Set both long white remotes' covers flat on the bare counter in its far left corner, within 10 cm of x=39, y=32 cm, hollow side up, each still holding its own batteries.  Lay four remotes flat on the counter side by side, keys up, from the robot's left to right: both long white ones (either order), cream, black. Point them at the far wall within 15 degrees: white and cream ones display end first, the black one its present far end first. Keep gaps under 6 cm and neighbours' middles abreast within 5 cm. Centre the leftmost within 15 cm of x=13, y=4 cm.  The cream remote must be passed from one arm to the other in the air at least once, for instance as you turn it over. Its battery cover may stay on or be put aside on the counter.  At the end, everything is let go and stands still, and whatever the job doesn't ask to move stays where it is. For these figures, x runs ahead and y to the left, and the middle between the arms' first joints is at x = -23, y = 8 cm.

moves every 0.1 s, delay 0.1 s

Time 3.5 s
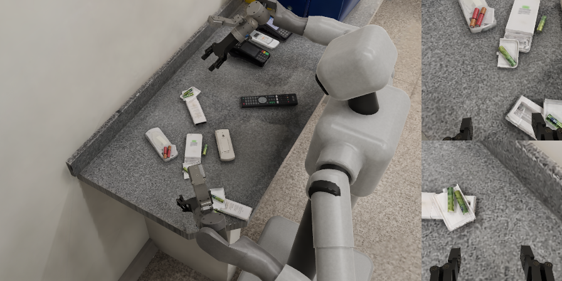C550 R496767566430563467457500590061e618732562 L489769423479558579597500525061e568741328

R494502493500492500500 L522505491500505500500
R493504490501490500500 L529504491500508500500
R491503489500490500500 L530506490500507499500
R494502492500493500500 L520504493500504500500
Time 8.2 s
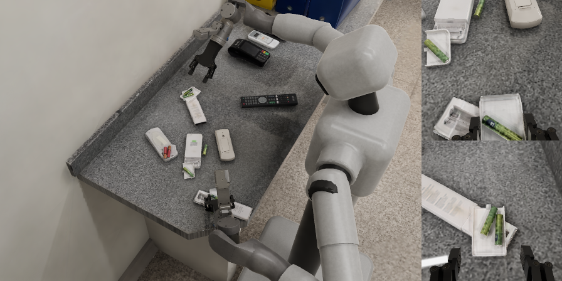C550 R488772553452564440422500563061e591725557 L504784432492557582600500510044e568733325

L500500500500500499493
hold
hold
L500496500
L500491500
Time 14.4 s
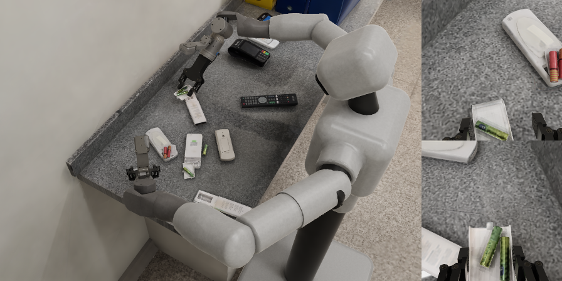C550 R475774537447564445428500570044e588719556 L446776453485561578599507514062e510700353

R481495475500506500490 L512498497497510503500
R479495466500506501504 L512498496496511504500
R480497466500506501500 L511497496497511504500
R481499466499506500500 L511499496497511504500
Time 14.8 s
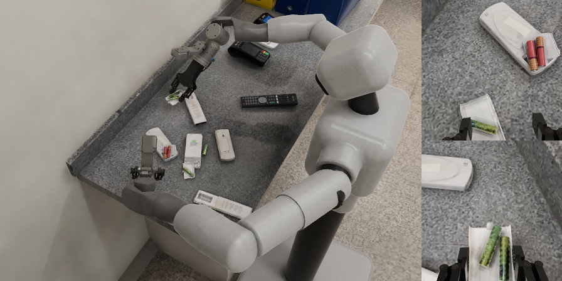C550 R467773527441565452436499577044e585719555 L451776452494564577599513497062e511701352

R480499466499506500490 L510499495496511504500
R487499478500503500490 L507499497497507503500e502505497
R488499477500503500504 L506499498498507503500e502506496
R482499475500506500500 L511499497498509503500
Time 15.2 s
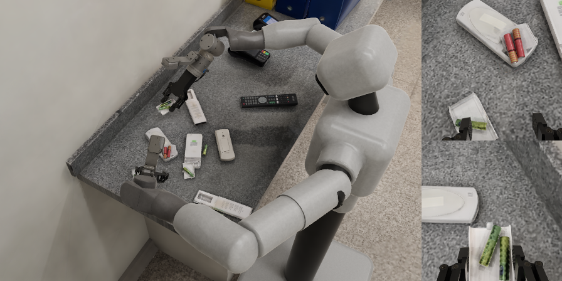C550 R460773518437565457443499582044e581721552 L455776450500567574597518484062e511701352

R480498465499506500500 L511499496497511504500
R487499476499504500490 L507498498498507502500
R488499477499504500490 L507499497497507502500
R483500475500506500504 L510499496496510504500
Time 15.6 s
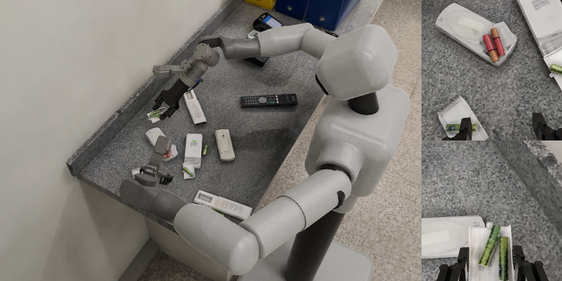C550 R453773508434565462450500586044e575723547 L458775448506571571594521472062e512701351

R480499466499506500500 L512498497497511504500e501503498
R487499478499504500500 L509499499498507502500e501505498
R487499479499504500490 L508499498498507502500
R482500476500506500490 L511499496497510504500
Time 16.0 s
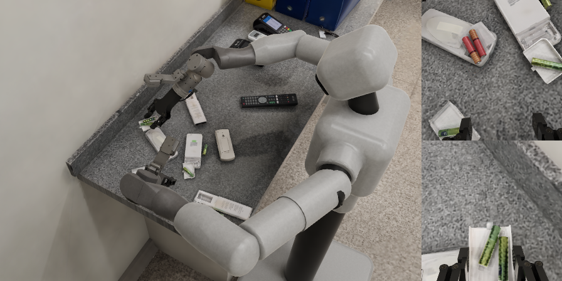C550 R446773499431564467457500590044e569726540 L462775447511574566588523459062e512701351

R480499465499506500504 L512498497497511505500
R487499478499504500500e488509480 L508498498498507502500
R488504480499504500490 L509499497497508502500
R483509477499506500490 L512500495496512504500
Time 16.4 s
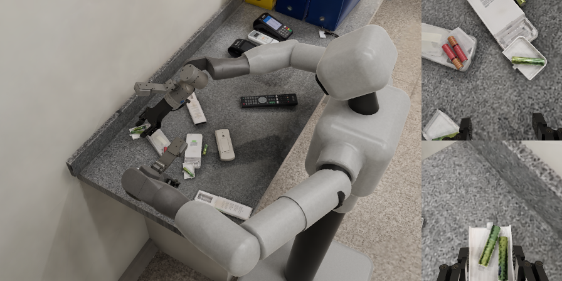C550 R439773490428564473464499593044e563728531 L466775445515577561581526447062e512700351

R485509473499505499504 L513499497496511504500
R488515479500504499500 L514499496496513505500
R488524483500504500490 L518498494495517506500e500500500
R493529488 L519498494494518506500
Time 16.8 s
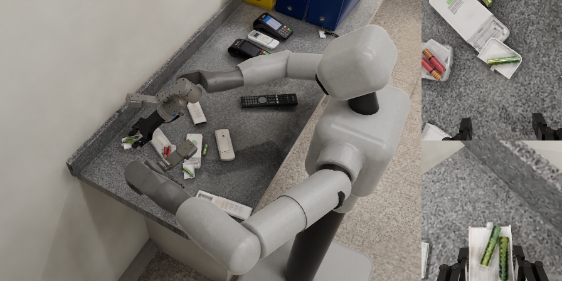C550 R433779480427564477470500595044e559731521 L472775442521583552566527430062e512699351

R498529495500501499504 L519497495495517506500
R500520501 L519498494494517507500
R501512500500500500490 L519497495494518507500
R500504500 L519497495494518506500
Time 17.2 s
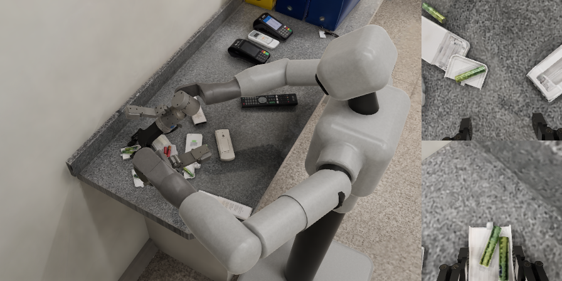C550 R432787479427564478471500596044e558734516 L479774439524589539545526414062e513698351

R501503500500500500504 L519497494494518506500
L519497494495518507500
R501501501500500499490 L519497495495518507500
L519497494494518506500e501486504
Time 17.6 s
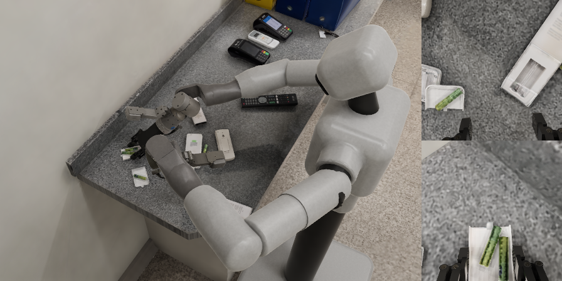C550 R432787479426564477471500596044e558734516 L487774436523594525519521404062e513696351

R500501501500500499504 L519497494494518506500e501484505
L518498492494518507500
R501501501500500500490 L519499492494518507500
L519499493494517506500
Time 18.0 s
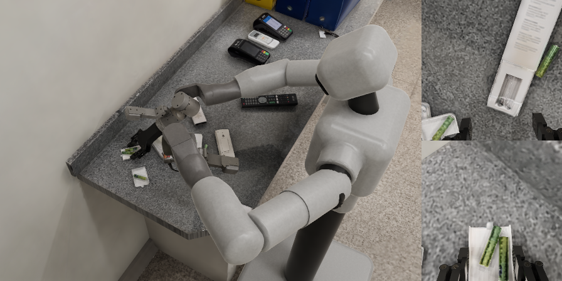C550 R432787479427564477471500596044e558734516 L494773433519598512493514401062e514691352

R500501501500500500504e499495502 L516498494494515505500e502485506
Re498494501 L511498497496511504500e502484506
R500501502501500500490 L509499496497509504500
L508499496497508503500
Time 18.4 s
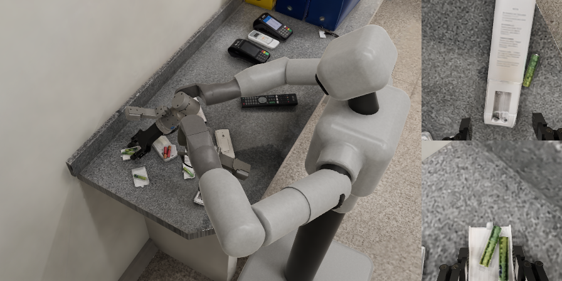C550 R432787479427564477470500596044e557733517 L499773431513599504475507403062e514688354

R500501501500501500504 L508499496497508502500
L507499497497508503500
R501501499500500500490 L506499498498506502500e502489505
L506499498498505502500e502488505
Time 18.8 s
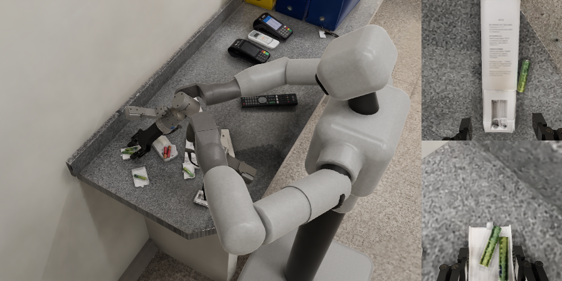C550 R432787479426564478471500596044e557733517 L502772430511599499466503406062e515686354

R501500499500500500504 L505500496497506503500
R500500499 L504500498498504502500
R500501499500500500490
hold
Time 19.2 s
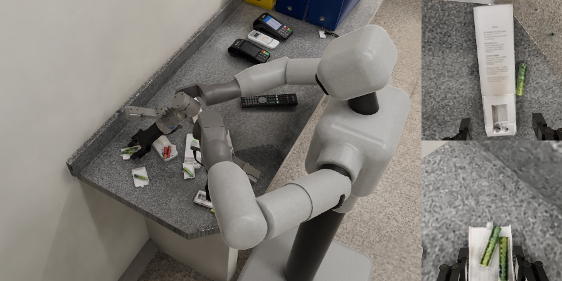C550 R432787479426564478471500596044e558733517 L503772429508600497462500408062e515683355

R500500499500500500504
L494510502
R500500499500500500490 L488520504
L492516503
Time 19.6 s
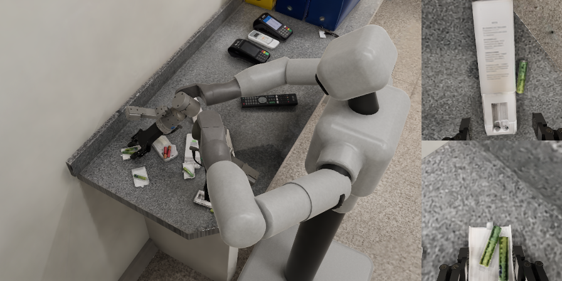C550 R432787479426564478471500596044e558733517 L500776430507600497461500408062e514684357

R500500500500500500504 L496515501
R500500499 L495517502
R500500499500500500490 L495517501
L496514502
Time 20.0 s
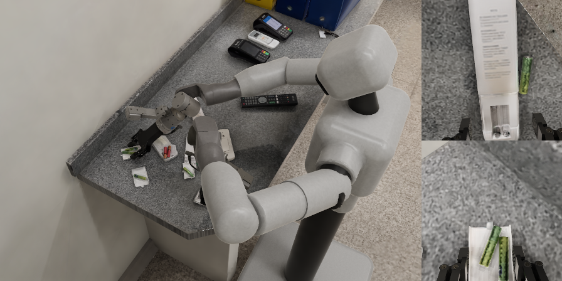C550 R432787479426564478471500596044e558733517 L498782430508600496461499408062e511686359

R500500500500500500504 L497511502
R500500500 L498509502
R500500499500500500490 L498506501
L499506501
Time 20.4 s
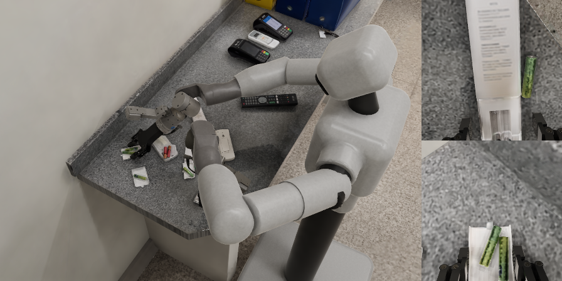C550 R432787479426564478471500596044e558733517 L498786431508600496461499408062e509688360

R500500499500500500504 L500506501
L500507501
R500500500500500500490 L500506501e497510498
R500500499 L500503501e498508498
